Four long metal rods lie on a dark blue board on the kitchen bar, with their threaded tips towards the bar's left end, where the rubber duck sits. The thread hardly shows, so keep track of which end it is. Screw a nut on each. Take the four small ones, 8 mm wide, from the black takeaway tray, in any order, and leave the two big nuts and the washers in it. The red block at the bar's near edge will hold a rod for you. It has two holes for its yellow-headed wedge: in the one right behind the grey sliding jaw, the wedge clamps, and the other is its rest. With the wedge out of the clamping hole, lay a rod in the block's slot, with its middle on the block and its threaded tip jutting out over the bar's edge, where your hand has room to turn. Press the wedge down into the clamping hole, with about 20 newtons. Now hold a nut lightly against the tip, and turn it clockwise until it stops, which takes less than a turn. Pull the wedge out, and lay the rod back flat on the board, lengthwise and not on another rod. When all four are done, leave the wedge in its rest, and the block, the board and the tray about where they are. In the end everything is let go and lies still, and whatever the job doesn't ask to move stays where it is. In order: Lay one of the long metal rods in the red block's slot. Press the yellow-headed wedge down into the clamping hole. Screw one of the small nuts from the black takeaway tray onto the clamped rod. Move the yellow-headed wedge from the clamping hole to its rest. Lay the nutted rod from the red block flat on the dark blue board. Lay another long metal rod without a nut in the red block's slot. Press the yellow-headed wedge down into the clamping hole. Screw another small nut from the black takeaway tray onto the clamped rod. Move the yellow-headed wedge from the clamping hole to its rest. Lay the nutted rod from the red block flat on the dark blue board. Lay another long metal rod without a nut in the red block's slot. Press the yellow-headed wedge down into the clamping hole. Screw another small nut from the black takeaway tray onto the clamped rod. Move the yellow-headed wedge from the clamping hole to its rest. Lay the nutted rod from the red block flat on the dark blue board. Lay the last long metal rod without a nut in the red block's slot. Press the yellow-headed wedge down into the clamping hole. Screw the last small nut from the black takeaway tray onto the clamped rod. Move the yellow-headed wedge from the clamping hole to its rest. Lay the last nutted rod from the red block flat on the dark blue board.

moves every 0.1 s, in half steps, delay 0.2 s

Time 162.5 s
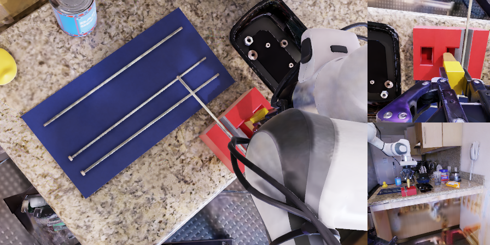C578 R562645267499600498428498430023e552552151

R498494487503506498490
R498494487
R499494491
R501496494
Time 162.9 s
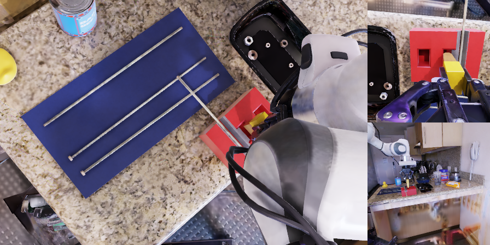C578 R562644265499600499427499432023e551552149

R504498499
R506500501
R505502504
R502502503
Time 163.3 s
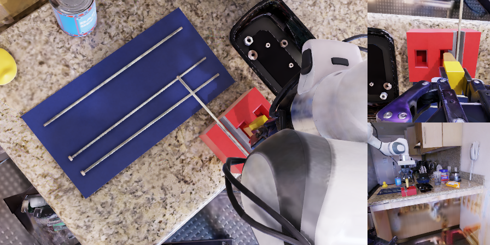C578 R561643264499600500426500433023e551551147

R502502503
R502502503
R502502503
R502502503
R502502503
R502502503
R501512504
R497520507
R498532504
R498540501
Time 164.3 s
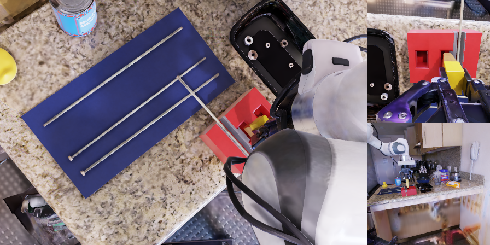C578 R561644264499600500426500433023e551551147

R499546498
R501546497
R501546494
R501548494
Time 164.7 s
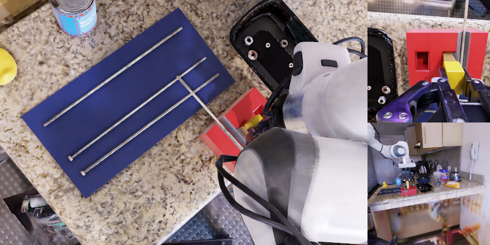C578 R561649265499600500426500433023e551552149

R501546494
R501546494
R498538494501500497490
R497538492504500495490
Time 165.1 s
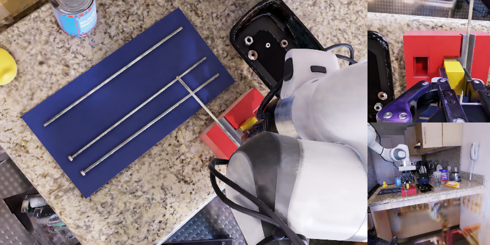C578 R561655264500600500426500432023e551552150

R497542492504500495490
R499542491
R500500500500500500490
hold
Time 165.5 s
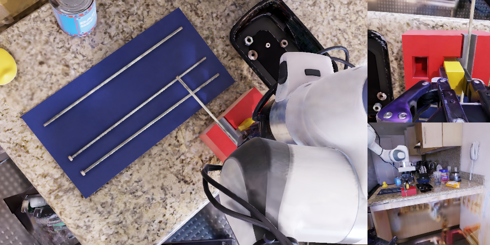C578 R561656265501600502427502432023e551552150

hold
hold
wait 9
R500500500500500500525
R500500500500500500525
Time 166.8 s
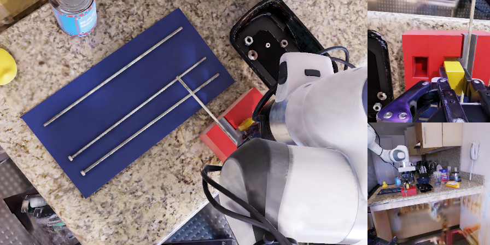C578 R561656265501600502427502432023e551552150

R500500500500500500525
R500500500500500500518
R499502498500500500509
hold
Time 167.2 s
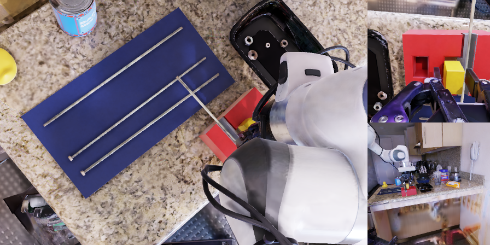C578 R561656265501600502427502432043e551552150

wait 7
R499470498
R499440498
R516424516498494501474
R531418534498488501474
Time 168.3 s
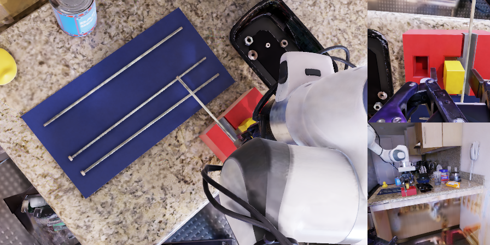C578 R561655265501600502427502432047e551552150

R561448567497476499476
R587484593496468501486
R601516615493462500495
R609534629491460501500
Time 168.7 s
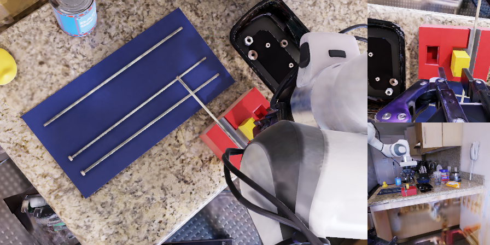C578 R565645270501600504431503428024e552552152

R602546629491462501500
R595548624491464501500
R577554605494472502500
R561558589494480502500
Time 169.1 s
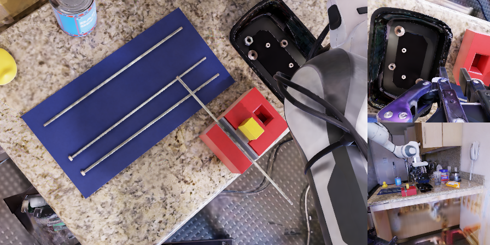C578 R580649285501600502445502417022e557557168

R548562569497488502500
R540566558498492501500
R527544542498494501500
R519522531
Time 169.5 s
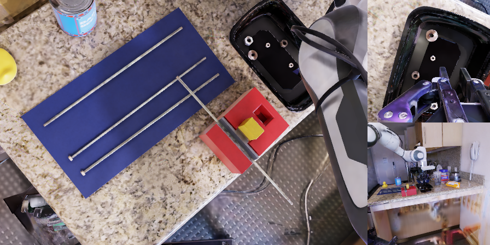C578 R589659296500600499452499412022e561565182

R510502522
R509492516
R508490512
R506492508
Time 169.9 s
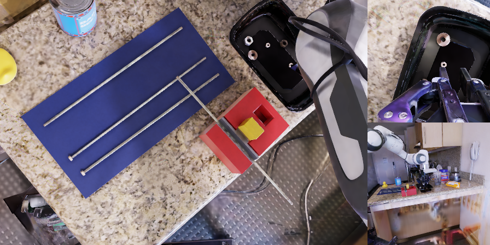C578 R591665300500600498453498412022e563569187

R505496507
hold
hold
R497502499
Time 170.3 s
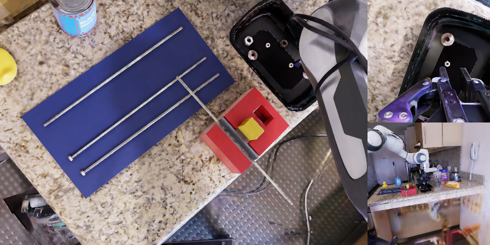C578 R592663301500600500454500411022e563569188

R494500499
R494498499
R494498499
R496498498
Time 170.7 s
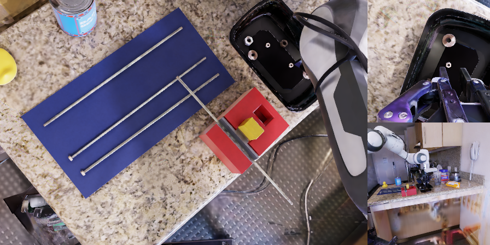C578 R592664301500600499455499411022e563569188

hold
Re501498497
Re501498497
R499500498e501498497
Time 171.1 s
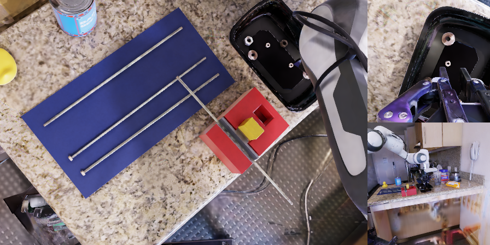C578 R591664301500600499454499411022e563570188

Re501498497
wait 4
R499516498500498500500
R500530500500496500500
R500540500
R501540502503494501500
R502536506504496499500
R502532506
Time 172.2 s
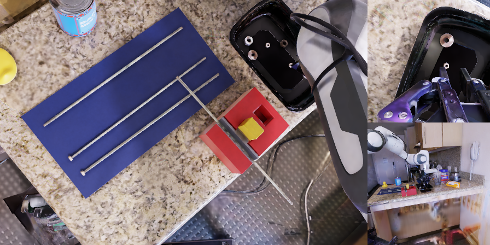C578 R591666300500600498455498411022e563570189

R500528507
R500526507
R500522507
R500522507
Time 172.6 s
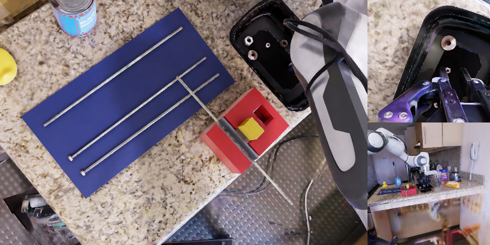C578 R591670300500600498456498410022e563571189

R500522507
R500518507
R500514507
R501510509
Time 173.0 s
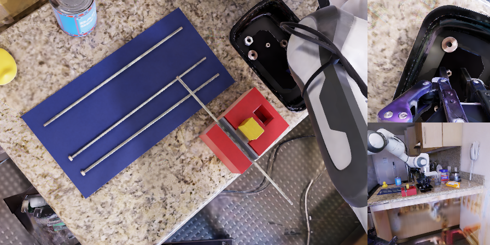C578 R591672300500600498456498410022e563571190

R501508509
R500508507
R499506503
hold
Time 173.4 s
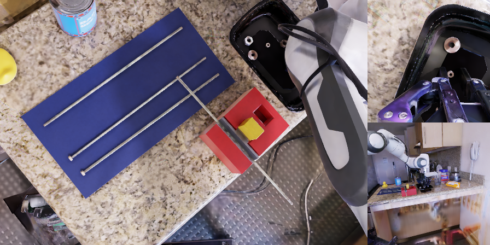C578 R591674301500600499457499410022e564571190

hold
hold
hold
hold
